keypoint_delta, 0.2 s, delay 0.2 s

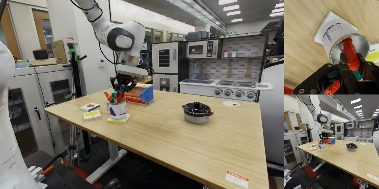R -126 210 712, -34 93 12, -91 -29 -30, 24. Camera 348, -2 29 96, 100 6 0

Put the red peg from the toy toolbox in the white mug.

R500496499479493494522507508
